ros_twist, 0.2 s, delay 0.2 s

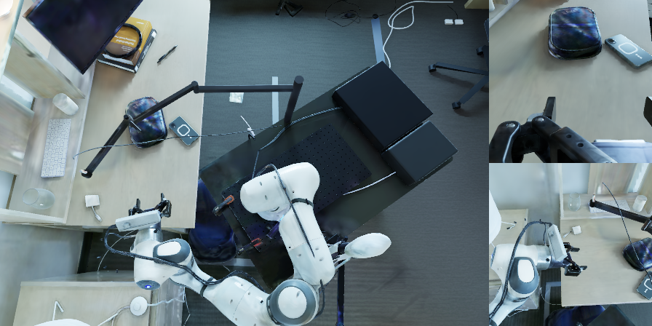R 386 -264 184, -31 -83 -47, -94 35 0, 87. Camera 197 93 1291, -16 -23 -96, -83 56 0

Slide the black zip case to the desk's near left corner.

twist: {linear: {x: 0.000, y: 0.000, z: 0.000}, angular: {x: 0.00, y: 0.00, z: 0.00}}
gripper: {position: 0.087}
